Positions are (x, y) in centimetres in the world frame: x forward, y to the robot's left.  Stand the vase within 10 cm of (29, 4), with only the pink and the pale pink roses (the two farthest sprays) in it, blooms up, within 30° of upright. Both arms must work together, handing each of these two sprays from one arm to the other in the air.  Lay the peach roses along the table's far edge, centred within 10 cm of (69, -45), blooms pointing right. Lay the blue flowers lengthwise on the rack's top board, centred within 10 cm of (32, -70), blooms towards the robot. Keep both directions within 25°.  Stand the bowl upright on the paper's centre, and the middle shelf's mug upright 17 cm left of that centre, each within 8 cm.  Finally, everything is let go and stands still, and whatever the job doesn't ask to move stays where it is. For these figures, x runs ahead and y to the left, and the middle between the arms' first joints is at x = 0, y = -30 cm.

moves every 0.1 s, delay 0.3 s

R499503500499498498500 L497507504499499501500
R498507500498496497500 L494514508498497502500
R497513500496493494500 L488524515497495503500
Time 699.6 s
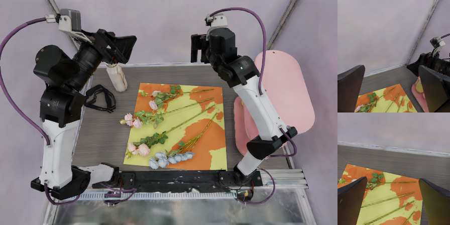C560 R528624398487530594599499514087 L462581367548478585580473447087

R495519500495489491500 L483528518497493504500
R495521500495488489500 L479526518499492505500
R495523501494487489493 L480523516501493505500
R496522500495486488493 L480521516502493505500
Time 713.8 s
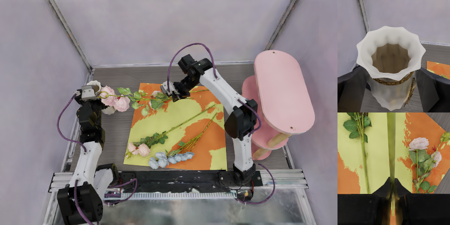C560 R496685375434573483456481588002 L409668379482497598598500518073

R468434497495508524498 L501551495488501498490
R469433498496507524498 L502547497490501498490
R469428499497507524498 L503541498491501499490
R469426499497507524498 L502535499493501499490
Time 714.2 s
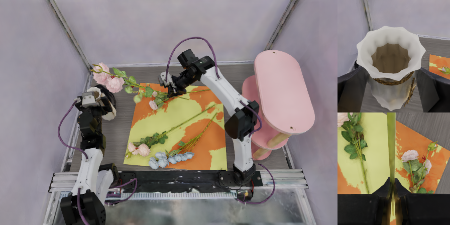C560 R490675375423563485468483593002 L408674375480500598598500520073

R471426498497506524498 L502530500494501499490
R471426498497506524498 L502526500495501499490
R473426499497506524498 L502525499495501499490
R474425500498506524498 L503525499494501499490
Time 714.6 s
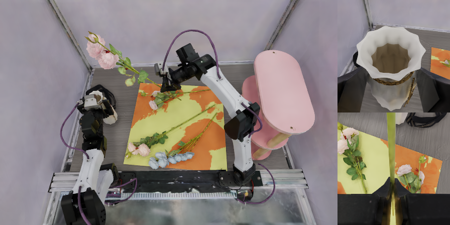C560 R482663376414550490480486597002 L408680374480504598598500520073

R474422499498506525498 L502526499494501499490
R475422499498506525498 L502526499494501499490
R477424499499506524498 L502526499494501499490
R478422499499507524498 L503524499493501499515
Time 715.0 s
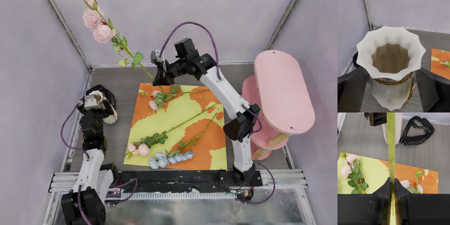C560 R474652377407537495491493599002 L408680374480503598598500520073

R478422501499508524498 L502516499495501499515
R482435503501507521498 L502506499498501500514
R486448505501507518498 L502513498495501499500
R488462508501506515498 L502523498491501498500
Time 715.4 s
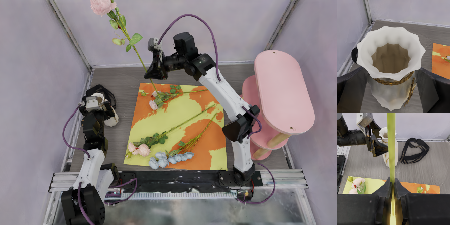C560 R467637376402521499499500600002 L408684374480505598598500520079

R491472509501505511498 L502519493490500498500
R494477508503504509498 L503512488490500498500
R495481507505503507498 L505499480491501498500
R497483506506503506498 L505485475492501499500
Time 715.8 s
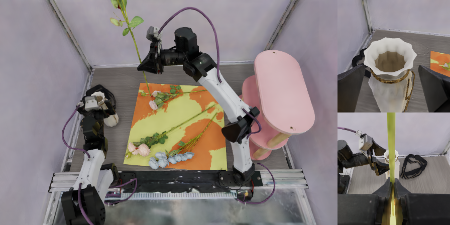C560 R464626376400509503504505600002 L409680374481499598598500519086

R497483505507502506498 L505483477492501499500
R498483504507502506498 L509482481491505499495
R498484504506501506498 L511488484489508498495
R498486503505501505498 L513492486487510498500
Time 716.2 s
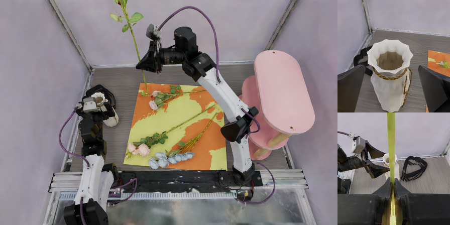C560 R463625376400507505505507600002 L410673369482497598598500518086

R499490502504500504498 L516485487490513499493
R500494501503500502498 L520480489491516499493
R500497500 L522480492492518499495
L524478494492519499493
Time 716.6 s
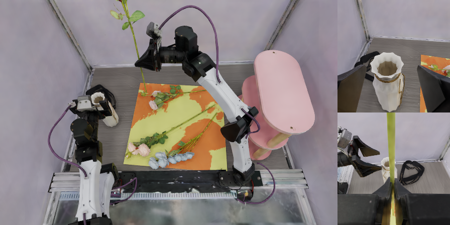C560 R462622377400503506506503600002 L413661365488496599599500512082

L526480496491521498494
R500502500 L525483498491520498495
R500503500 L526482499491520498494
R500504500 L528481499491521498495
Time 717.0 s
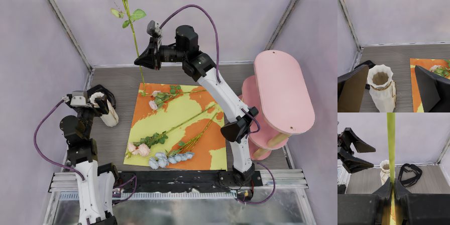C560 R462620377400501506506501600002 L418648362504494600600502496073

R500504500 L528481500491520497500
R500504500 L528480501491519497495
R500504500 L528481501490519497495
R500504500 L527483501490518497500
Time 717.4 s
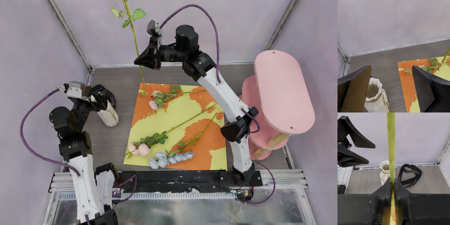C560 R462619377400501506506501600002 L425636363523494597597504477066

R500504500 L528481500490519497494
R500503500 L528481500489520497495
R500503500 L527482499489519497500
R500502501 L528481500489519497495
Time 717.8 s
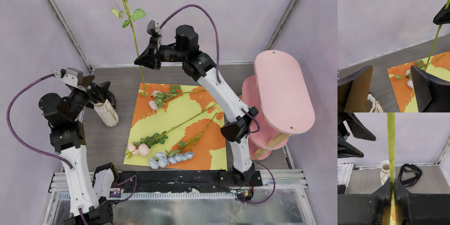C560 R462620377400501506506501600002 L432625364539494592592506461061

L529482499489520497495
L528483498489519498500
L524485498489517498495
L521491497489514498495
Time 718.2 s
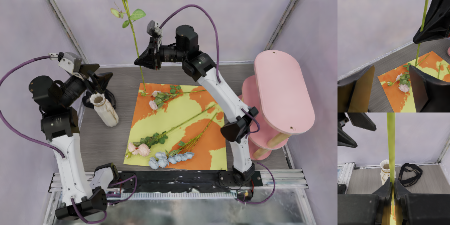C560 R462620377400502506506502600002 L439613365556495583583507445054

L518496496489512498500
L515500496489510498500
L511503496488508498500
L509503495490506498500
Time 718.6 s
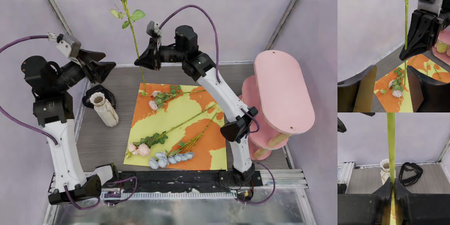C560 R462621377400502506506502600002 L446603367569496573573507432048

L508504496490505498500
L508506497490505498500
L508505498490504498500
L507506498489504498500
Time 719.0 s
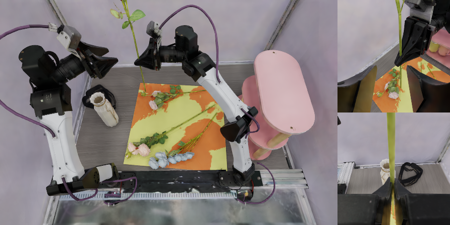C560 R462621377400502506506502600002 L449600367574497567567506426048

L506507498489503498500
L504509497490502498500
L503512497490501498500
L502513497490501498500
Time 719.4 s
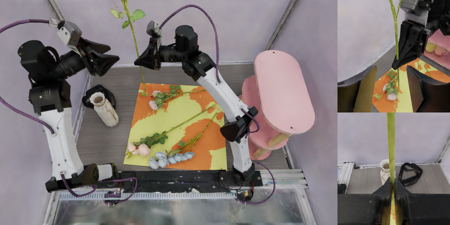C560 R462620377400502506506501600002 L450597368577497564564506423048

L502513498490501498500
L502513498490501498500
L502513498490500498500
L501512498490500498500
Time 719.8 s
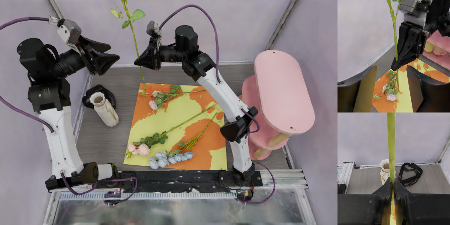C560 R462620377400502506506501600002 L451597367578497563563506423048

L501510499492500498500
L500507500494500499500
L500505500496499499500
L500503500
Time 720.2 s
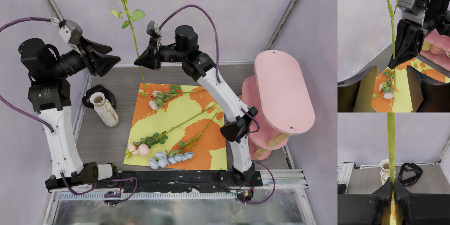C560 R462620377400502506506501600002 L451598367578499562562502422048

hold
hold
hold
hold
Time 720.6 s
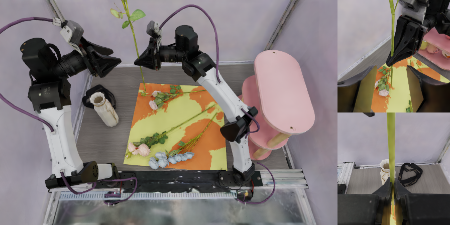C560 R462620377400502506506501600002 L452600367578502562562497422048

hold
hold
hold
hold
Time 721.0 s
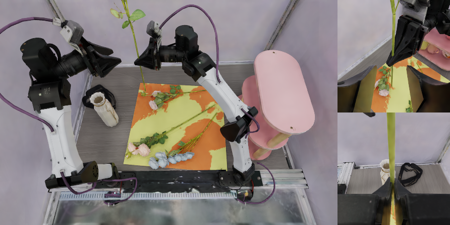C560 R462620377400502506506501600002 L451600367578502563563497422048

hold
L499501502
L499501502
L499501502
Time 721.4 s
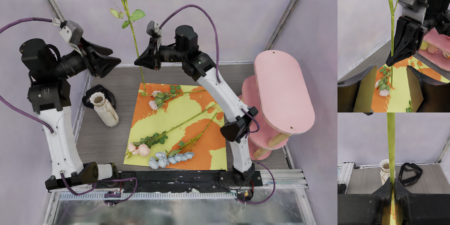C560 R462620377400502506506501600002 L452600366578501563563498422048

L504501505
L509502509500501501500
L520502517500500502490
L525503524500500502490
L519501522501498502492
L514498520503496502495
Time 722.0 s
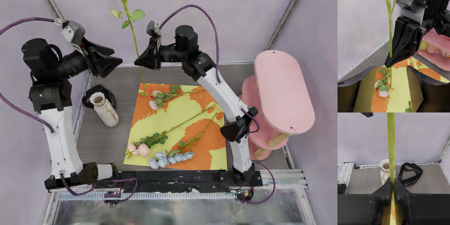C560 R462620377400502506506501600002 L454600367579502562562498421046

L511493516505495502500
L513490514506496502500
L511489512506498502500
L507489513506497502500
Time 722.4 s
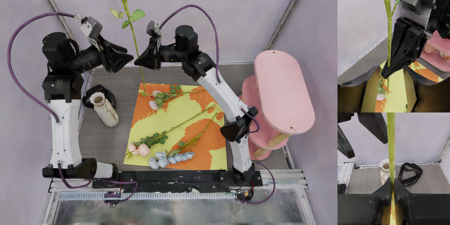C560 R462620377400502506506501600002 L462604373580505560561494421036

L504488511506497502500
L505488508506498502500
L506488507506499501500
L505490506505499501500
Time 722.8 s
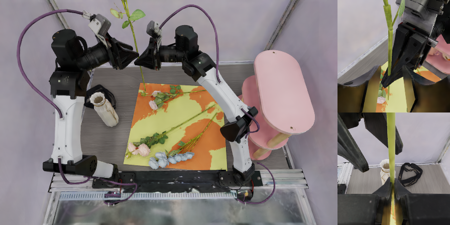C560 R462620377400502506506501600002 L466604377579506561562495421034

L505490506505499501500
L505489506505499501500
L503488504506499501500
L501488502506499501500
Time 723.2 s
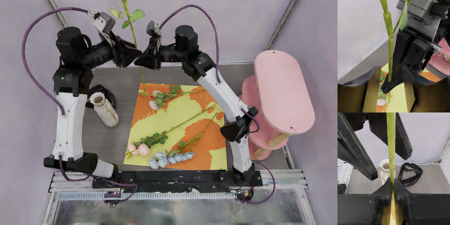C560 R462620377400502506506501600002 L468604379578506562562495422034

L499488501506499501500
L499488501506500501500
L499488500506500501466
L499488500506500501466
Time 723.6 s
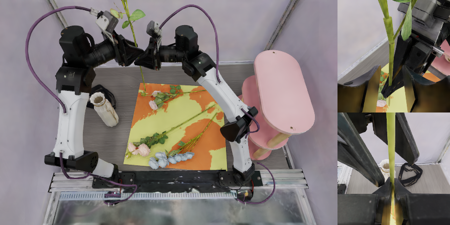C560 R462620377400502506506501600003 L469604380578506562563495422034

L500490500505500501479
L499492499503500500500
R500502499 L499493499
R500503499 L499494499
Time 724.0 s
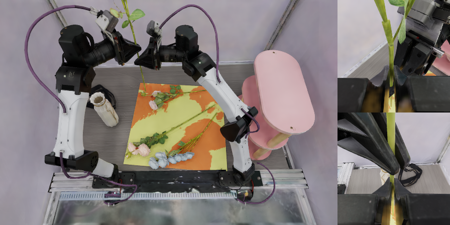C560 R462620378400502506506501600003 L469603380578506562562498422004

R500504499 L500495499
R500505498 L500496499
R500505498 L500497499
R500505498 L500497499
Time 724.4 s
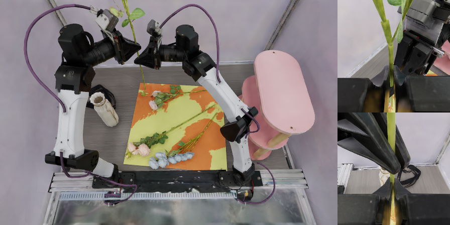C560 R462619378400501507507500600002 L469603380578505562562500422003

R500505499 L500497498
R500505499 L500497499
R500505499 L500497499
R500505499 L500497499
R500505499 L500497498
R500505499498500499540 L500497499
R500505499499500499540 L500497499
R500503500499500499540 L500498499
R501491499502501502512 L500505500
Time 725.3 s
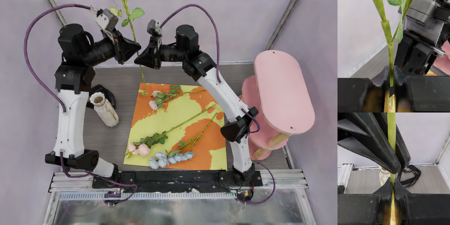C560 R462619378400501507507501600005 L469602380578505562562499422003

R502485498503501503507 L500509500
R502485499504501503500 L500509500
R502485499504501503500 L500509500
R501486499503501503500 L500509500
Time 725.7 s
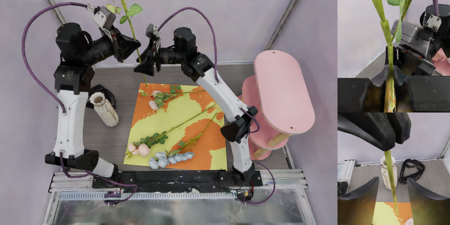C560 R462624378400505506506505600048 L469599380578501562562500422003

R501491500502501502500 L500508500
R504495500 L494507500498497501498
R508497500 L487505500499494501498
R514497499 L473503499499487500498
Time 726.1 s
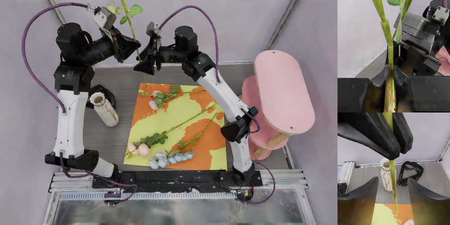C560 R462622377400503506506503600049 L469600380578502562562500422004

R519498499 L459500500500481499498
R517498499 L462501501500483499498
R516498501 L460500502500481499498
R513501500 L459502504499480499498
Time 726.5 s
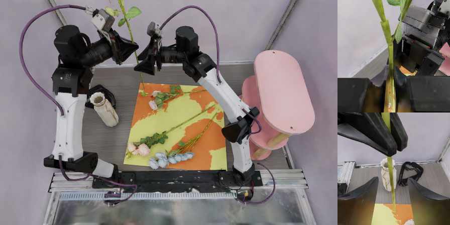C560 R463621377400503506506502600049 L466601379575503566566500425004

R510505500 L461505508497481499498
R507506500 L456506508497479498498
R505504501 L454505507497478498498
R504503501 L459506506497480498498
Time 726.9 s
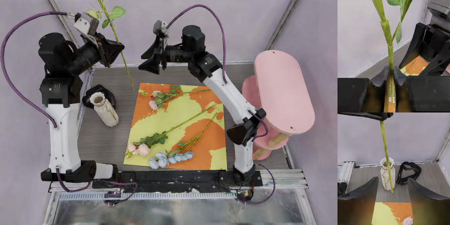C560 R468619376400501507507501600049 L454598377562501578578503438004

R503504501 L457504504498479498498
R503504501 L455504503498478497498
R503504501 L458505504498480497498
R502502500 L454504504498479497498
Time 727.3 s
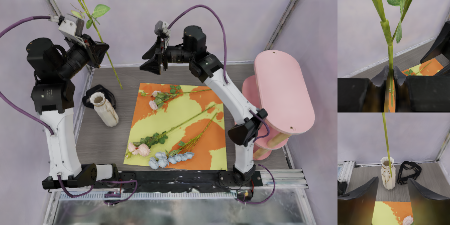C560 R468620376400501507507501600049 L442598377546501589589503454004

L455505505498479496498
L457506505498480496498
L461505505498482496498
L466504504498484496498
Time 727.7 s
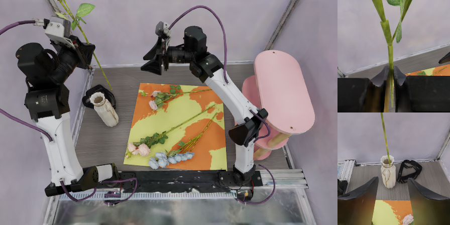C560 R469621377400502506506502600049 L430597376528500596596503472004

L470504504499486497498
L474503503499488497498
L478501503500490497498
L482501503500491497498
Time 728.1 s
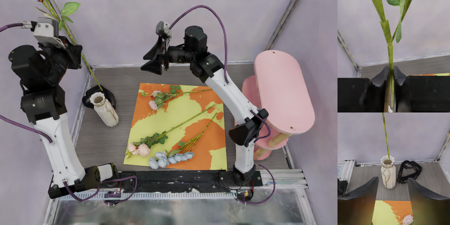C560 R469620377400502506506501600049 L419598376512500599599502488004

L484501503500492497498
L485501503500493497498
L484501503500493497498
L483500503500493497498
